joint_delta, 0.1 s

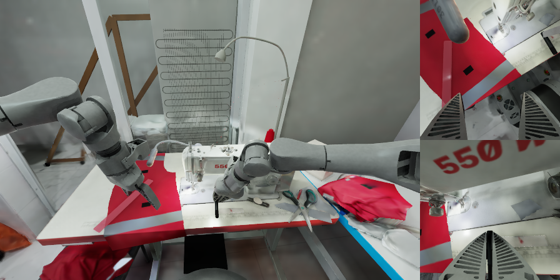R joints 1 -50 -94 -117 140 -6 -57, 373 -22 62, 36 27 -89, -7 -95 -31, 8. L joints -5 75 74 -119 -149 72 63, 291 242 163, 18 -9 -98, -46 -89 0, 119. Base. Camera -117 26 630, 87 -3 -50, -3 -100 1

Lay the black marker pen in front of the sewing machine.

R503545493523496516497494
